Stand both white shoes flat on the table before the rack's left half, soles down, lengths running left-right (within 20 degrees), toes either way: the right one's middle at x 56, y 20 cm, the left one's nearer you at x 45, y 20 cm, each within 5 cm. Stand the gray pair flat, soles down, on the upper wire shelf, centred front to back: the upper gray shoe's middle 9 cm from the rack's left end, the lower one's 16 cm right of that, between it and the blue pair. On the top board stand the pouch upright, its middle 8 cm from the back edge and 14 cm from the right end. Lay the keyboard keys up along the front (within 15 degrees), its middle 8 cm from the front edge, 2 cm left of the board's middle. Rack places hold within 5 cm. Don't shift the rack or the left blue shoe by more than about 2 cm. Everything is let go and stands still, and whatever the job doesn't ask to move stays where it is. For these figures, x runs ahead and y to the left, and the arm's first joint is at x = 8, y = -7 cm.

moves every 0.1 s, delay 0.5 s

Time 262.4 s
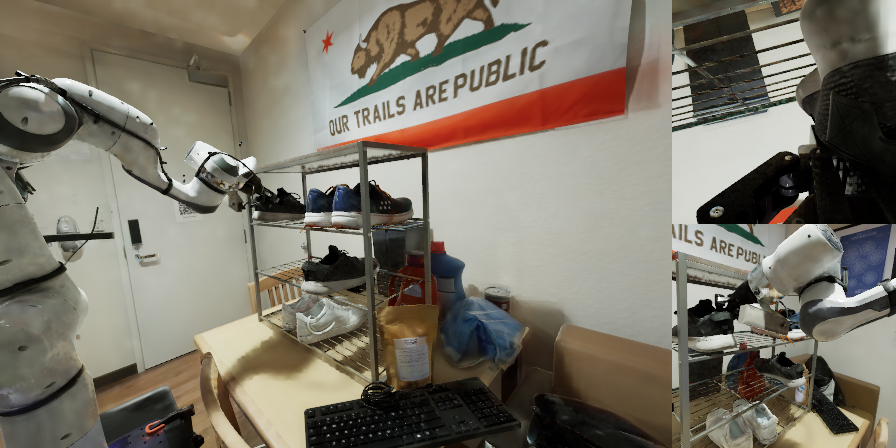C507 R447507512558551564438476575009e371465365

R505507500
R503504500
hold
hold
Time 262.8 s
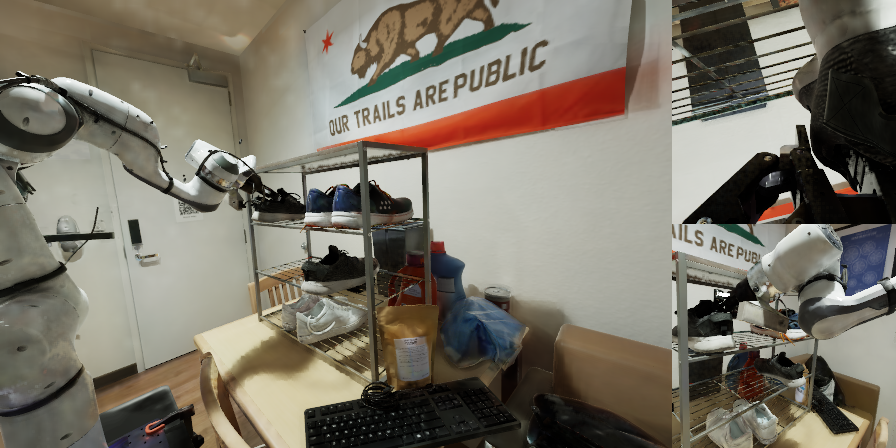C507 R448505513559549564439476575031e372465365

hold
hold
hold
hold
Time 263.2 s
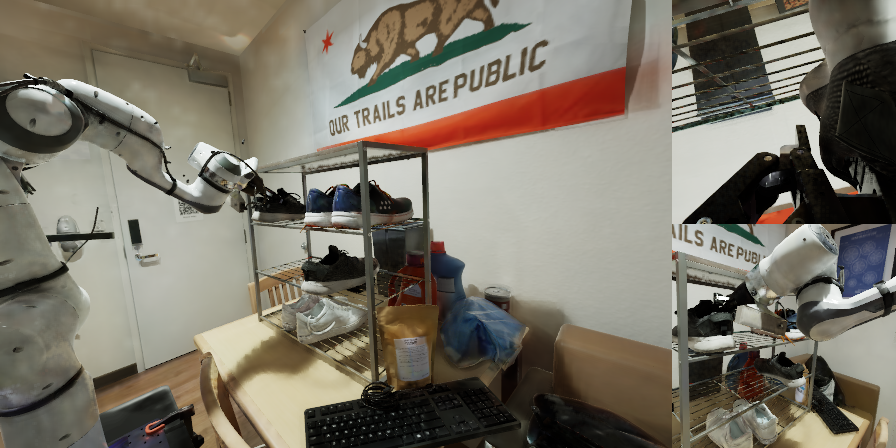C507 R449507513560550563440476576031e372465366

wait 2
R487486486
R474471472
R462459459
R455453447
R460463441494503495507
R469476439490505492507
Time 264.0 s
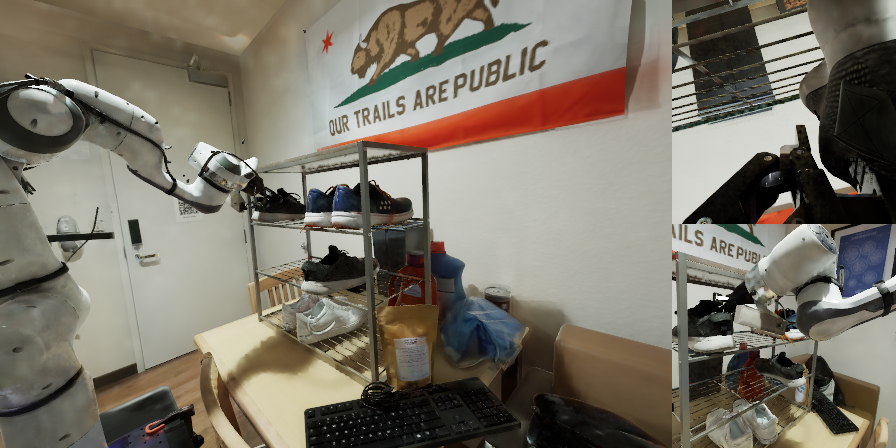C507 R449507513560550563440476576031e371465365

R487499448485507489505
R500515459482508488500
R512528469480508485500
R519533475480507483500
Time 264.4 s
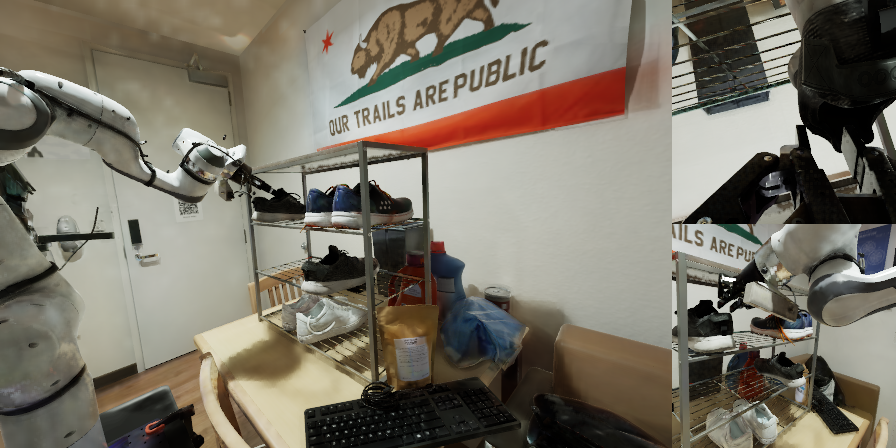C507 R439493505561550562441476577032e362466357

R523536475482506481500
R523536472485505480500
R521535468487503479500
R518534465489502478500
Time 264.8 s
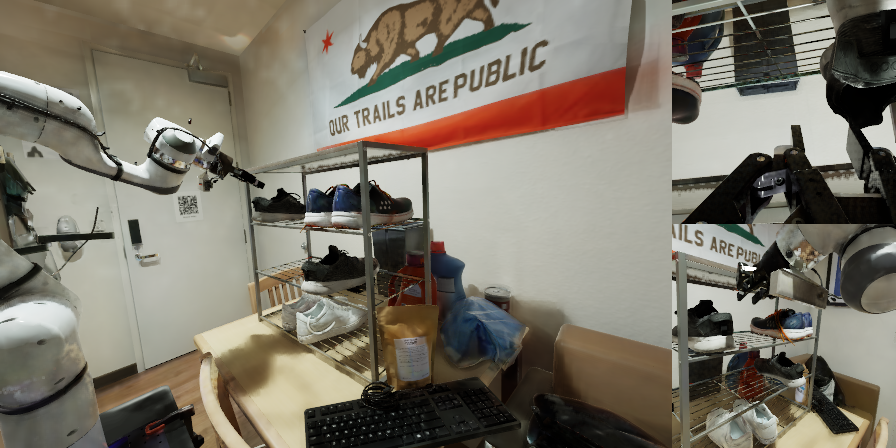C507 R435492492572550548446496584038e352468350

R515533464491499478500
R513533463493497478500
R513534461494496481500
R513534460494495484500
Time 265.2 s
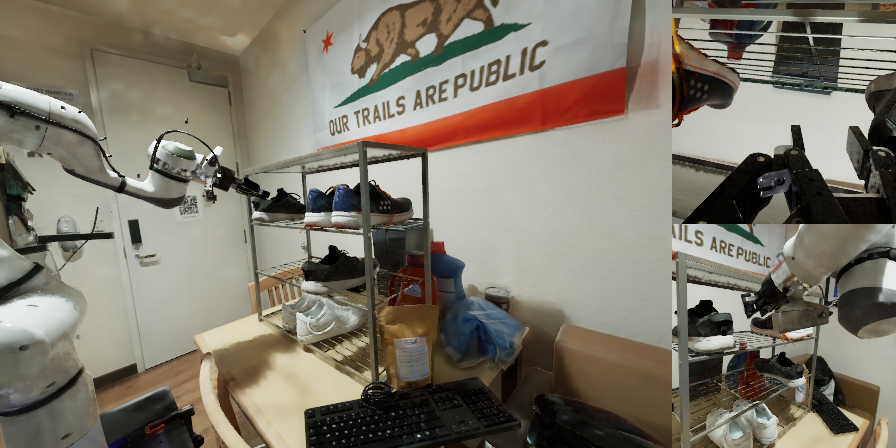C507 R443503486583542536453521586038e347469353

R514533460494495489500
R515533461494494492500
R516533463495494498500
R517534464495493503500
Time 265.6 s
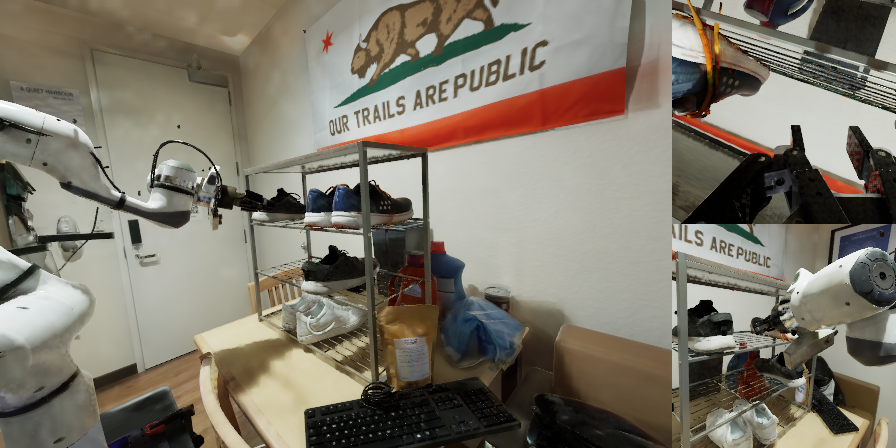C507 R448511478591525534458538582038e338473355

R518534465495493510500
R519534466495492516500
R513528476496494514500
R512529481497494516500
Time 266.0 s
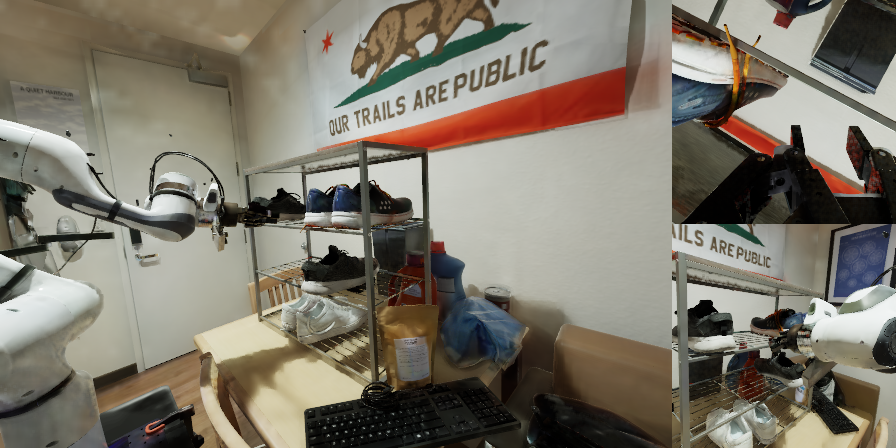C507 R454520468591516538459548577038e331477358

R508530486497493517500
R506529488497492517500
R504522493498494514500
R503520496498494513500
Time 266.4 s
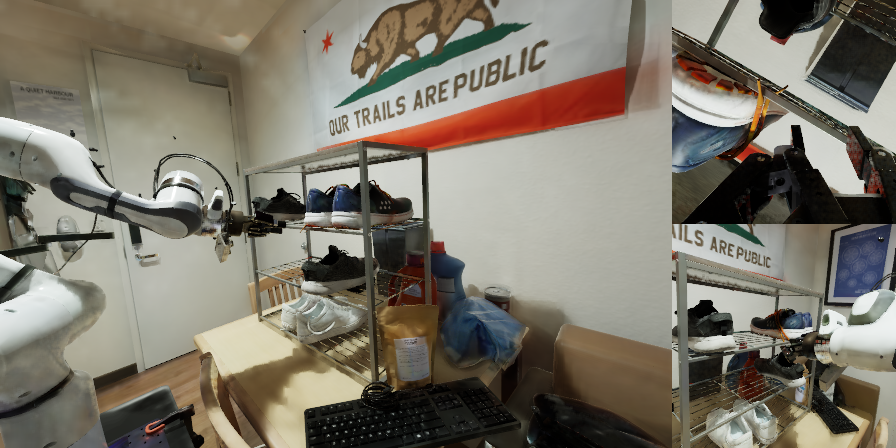C507 R460526458588524542452549573038e332476358

R501518499498494512500
R500516498498494510500
R501514498498494509500
R500514498498494509500
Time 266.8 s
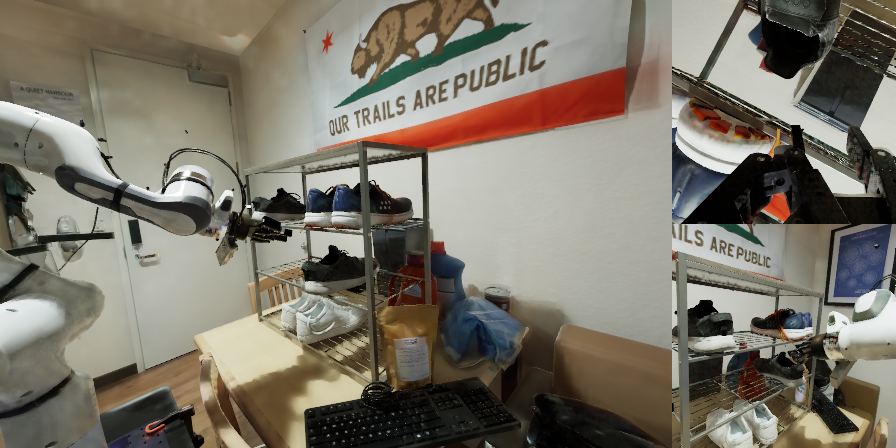C507 R464532452583535544444545570038e339472356

R499514499498494509500
R499514499498495509500
R498512500498495508500
R497510501498495506500
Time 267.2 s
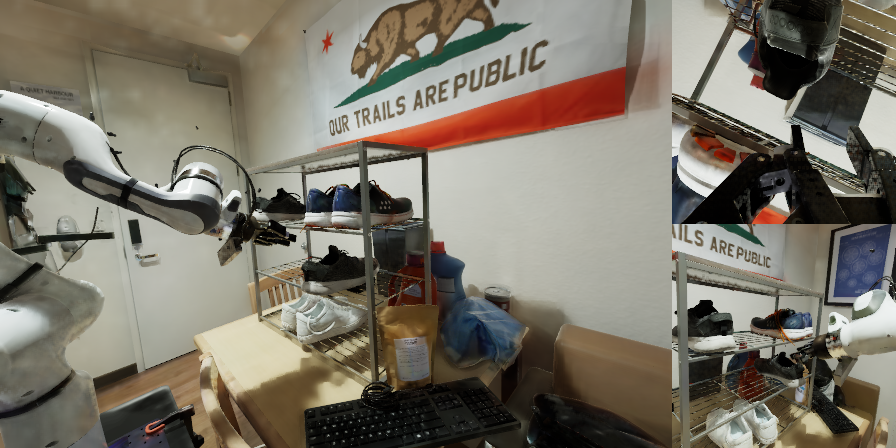C507 R467535450579541546439541568038e344470355

R496508501498495505500
R495507502498495504500
R494506503498496504500
R493506504498496503500
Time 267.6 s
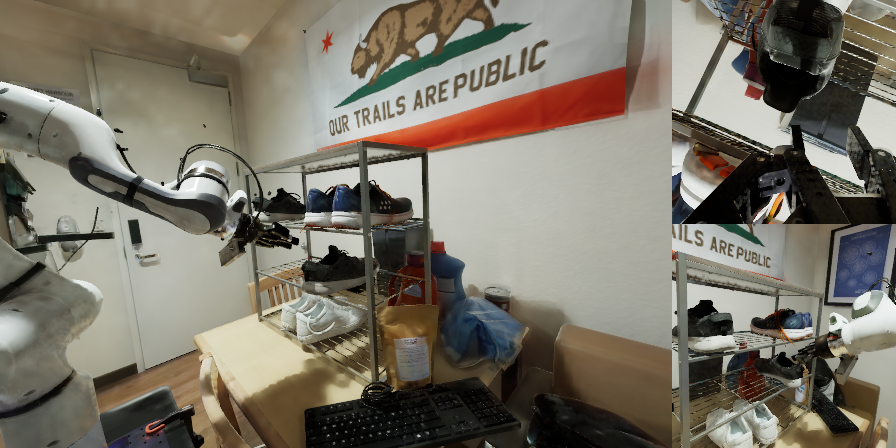C507 R468537448576545547436538567038e348469355

R493506503498496503500
R495505502499497503500
R497503502
R499502501
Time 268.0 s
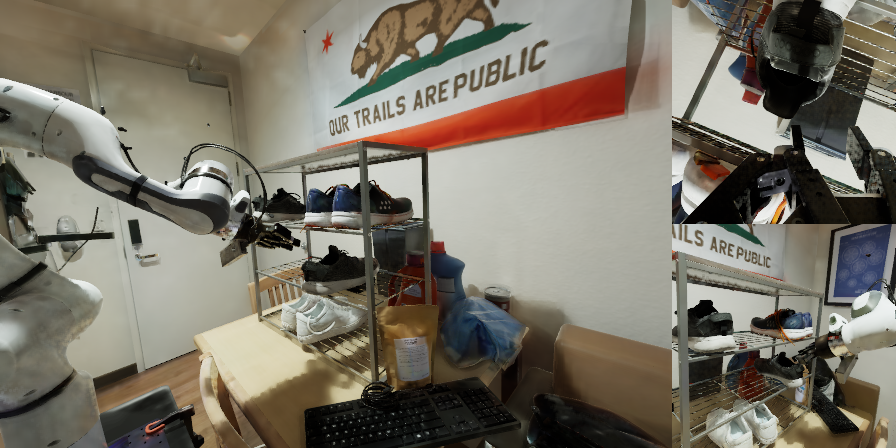C507 R469537448575546547435537566038e350468354

hold
hold
hold
hold
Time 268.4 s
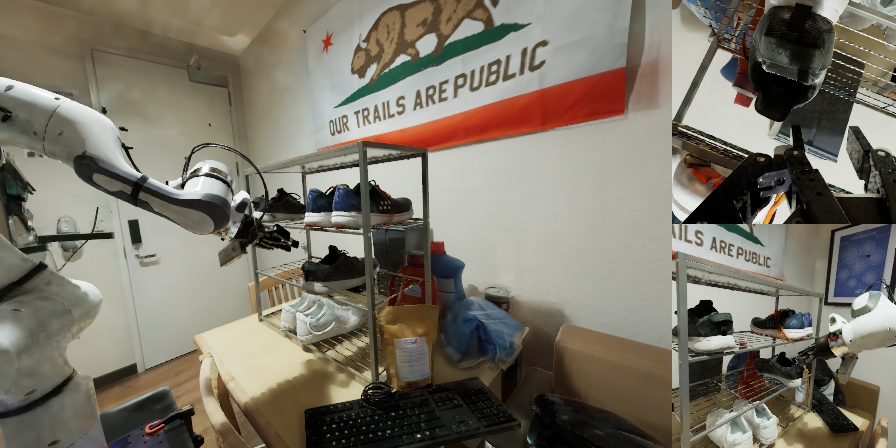C507 R467539448572549549432537564038e351468354

hold
hold
hold
R509507507500502499500
